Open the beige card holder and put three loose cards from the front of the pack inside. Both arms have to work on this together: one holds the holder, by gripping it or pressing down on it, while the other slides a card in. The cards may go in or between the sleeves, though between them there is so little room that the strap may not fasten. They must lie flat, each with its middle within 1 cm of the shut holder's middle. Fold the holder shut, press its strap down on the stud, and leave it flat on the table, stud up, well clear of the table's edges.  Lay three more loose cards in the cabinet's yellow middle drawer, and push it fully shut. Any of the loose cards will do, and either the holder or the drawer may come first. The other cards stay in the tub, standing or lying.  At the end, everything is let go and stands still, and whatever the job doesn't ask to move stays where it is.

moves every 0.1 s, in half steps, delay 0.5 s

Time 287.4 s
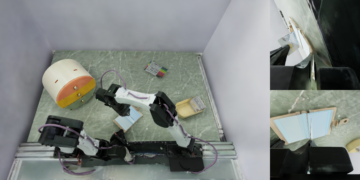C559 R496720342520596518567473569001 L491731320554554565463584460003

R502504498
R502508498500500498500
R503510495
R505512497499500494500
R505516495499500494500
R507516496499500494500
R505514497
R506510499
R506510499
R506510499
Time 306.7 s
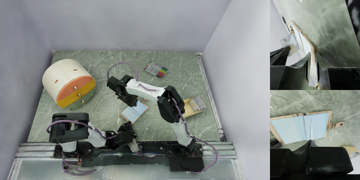C559 R506720357515597521562475574001 L501730331556556562462583460012

R503512495 L507478503
R501510496 L509480502
R501510496 L513480501
R501510496 L513480501
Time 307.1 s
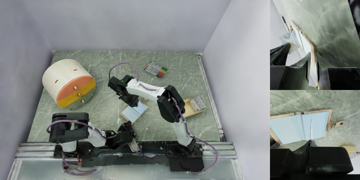C559 R508721357517597520562474574001 L501730331555556562461583460012

R502510498 L513480501
R502510498 L513480501
R499508496 L513480501
R497508497 L515480501503500493500
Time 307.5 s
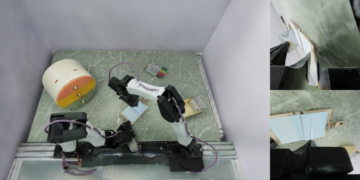C559 R509721358517597520562474574001 L500730332554557561460582459012

R500508498 L515480501502500491500
R500508498 L515480503502500491500
R500506498 L516480501502500491500
R498506498 L517482502502500489500
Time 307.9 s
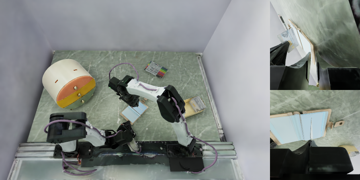C559 R509721358518596520561473574001 L499731332553558561458581459012

R498506498 L517482502504500489500
R498506498 L515482503504500489500
R498506498 L513484503504498491500
R498506498 L511486502503498493500
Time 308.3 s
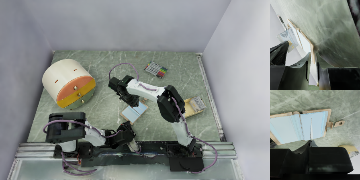C559 R509721358518596520561473574001 L499731331553559561457580459012

R498506498 L509490502
R498506498 L504492501
R498506498
R498506498
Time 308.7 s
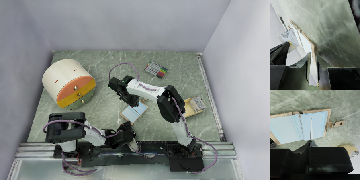C559 R509721358518596520561473574001 L500730331553559561458581459013

R498506498
R498506498
R500506498
R500506498
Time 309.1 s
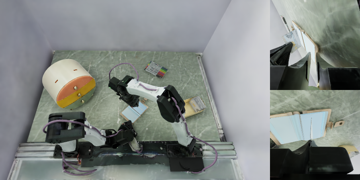C559 R509721358518596520561473574001 L502729332555557561460582459013

R500506498
R498506498 L500496502488500511531
R498506498 L501492504478498519531
R498506498 L500494502467500530521
